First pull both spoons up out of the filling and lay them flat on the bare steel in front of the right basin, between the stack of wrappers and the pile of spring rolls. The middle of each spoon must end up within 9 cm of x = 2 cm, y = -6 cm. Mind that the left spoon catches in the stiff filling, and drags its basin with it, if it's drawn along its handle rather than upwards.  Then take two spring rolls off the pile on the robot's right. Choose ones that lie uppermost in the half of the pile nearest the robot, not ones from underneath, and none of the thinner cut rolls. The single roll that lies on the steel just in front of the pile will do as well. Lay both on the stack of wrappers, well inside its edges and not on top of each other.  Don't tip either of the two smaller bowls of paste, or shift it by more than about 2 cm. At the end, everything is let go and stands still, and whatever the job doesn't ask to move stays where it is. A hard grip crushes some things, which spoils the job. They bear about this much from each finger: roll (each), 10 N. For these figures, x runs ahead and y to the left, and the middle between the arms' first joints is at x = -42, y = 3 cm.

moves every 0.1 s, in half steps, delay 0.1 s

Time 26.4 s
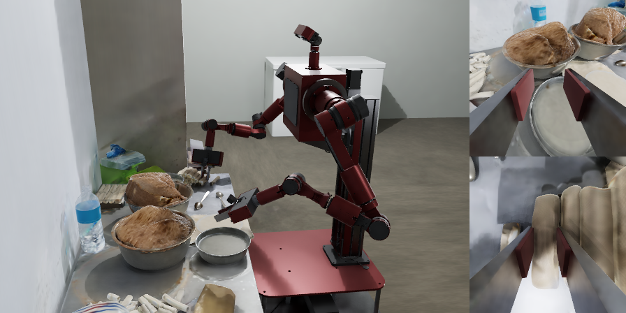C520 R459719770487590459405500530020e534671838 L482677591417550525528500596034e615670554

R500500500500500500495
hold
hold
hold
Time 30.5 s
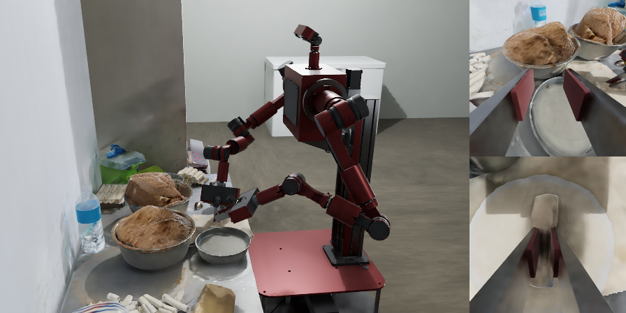C520 R479719653488590458404500527012e512656758 L482677591417550525528500596034e615670554

R504504498500500500522
R502500500500500500505
hold
hold
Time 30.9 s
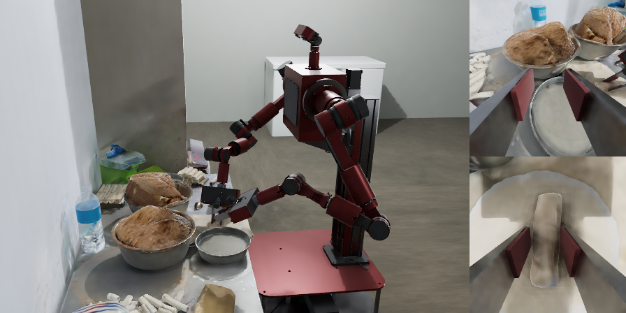C520 R480720653488590458404500527034e515658757 L482677591417550525528500596034e615670554

hold
R500474500
R500450500
R505432531
R512424562e491520549
R505456545e501516530
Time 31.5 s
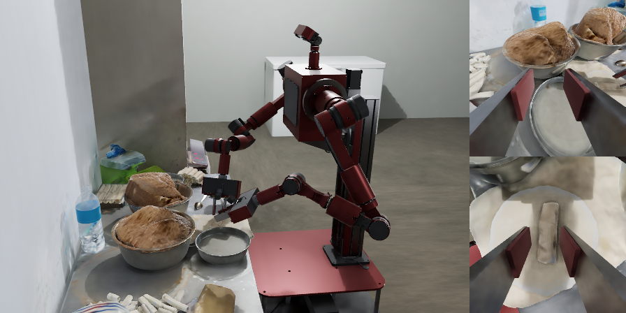C520 R481708657488590458404500527034e513658760 L482677591417550525528500596034e615670554

R501490510
hold
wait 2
R497504514e503508512
R487510549497502494500e508524541
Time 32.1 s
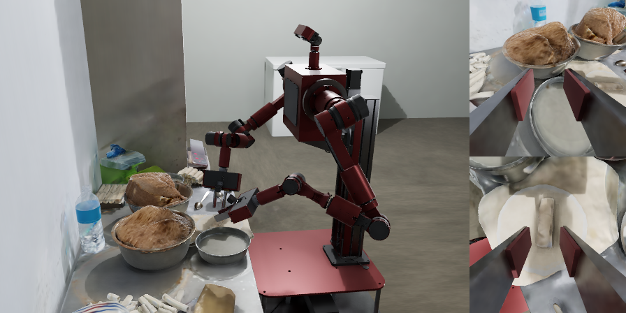C520 R482705661488590458404500527034e513660765 L482677591417550525528500596034e615670554

R472518600493504487500e518544580
R460528653490506485500e532560618
R455534702489508487500e549564646
R457534743493510491500e565558666
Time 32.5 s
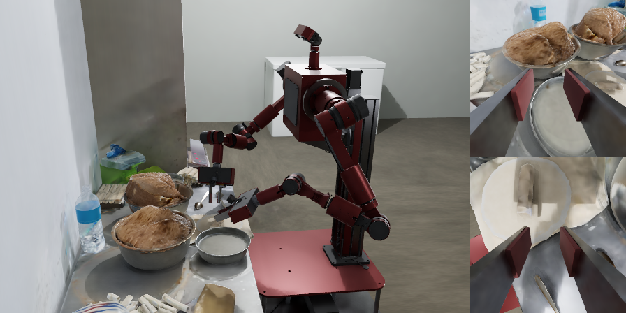C520 R475708685494588453405509529034e518669783 L482677591417550525528500596034e615670554

R466528772498510500500e578544675
R481518784503508506500e589526674
R500508773509506509500e590508660
R512494736513502511500e580494637
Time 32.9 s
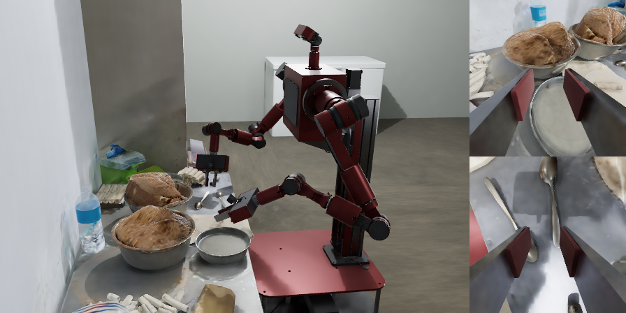C520 R468712741490588453406508534034e534677817 L482677591417550525528500596034e615670554

R517488683513500511500e564486605
R513490610509500507500e538488562
R508496541e514494524
R501500506
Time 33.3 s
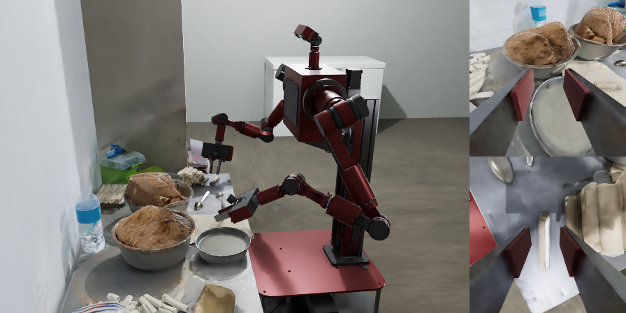C520 R471711773485590460406500535034e546676836 L482677591417550525528500596034e615670554

hold
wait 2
R502510500
R502524500
R502528500
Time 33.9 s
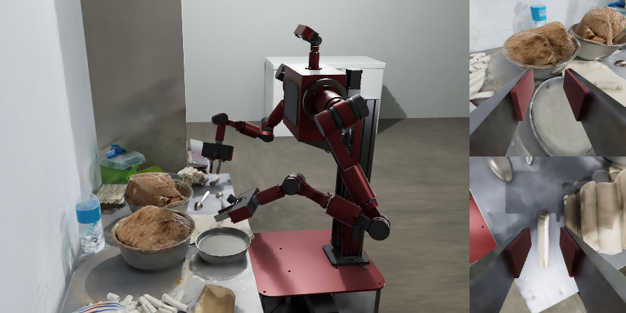C520 R471712773484590460406499534034e546676837 L482677591417550525528500596034e615670554

R502528498500498500500
R502528498
R502528498
R502530500
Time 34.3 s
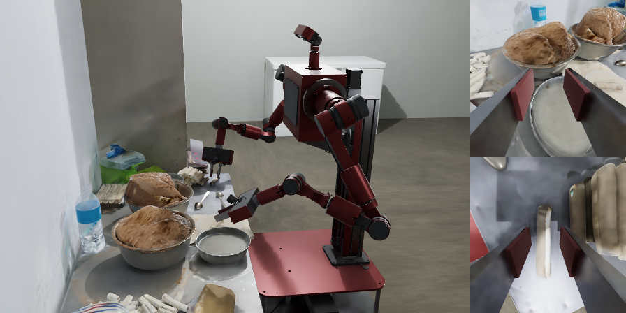C520 R471718773485590459406499534034e549676836 L482677591417550525528500596034e615670554

R502520500500498498500
R500512500
R500512500
R500508498500500500477
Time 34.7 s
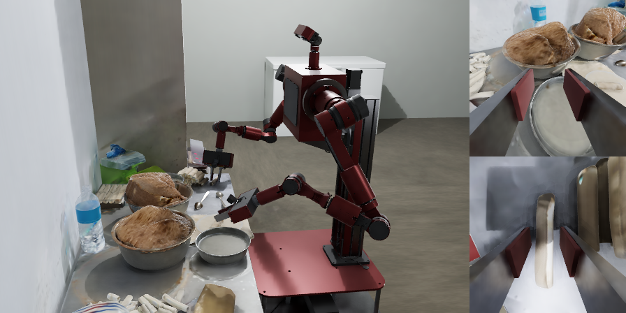C520 R472722773486590460406500533034e550677836 L482677591417550525528500596034e615670554

R500502498500500500477
R500500500500500500493
hold
hold
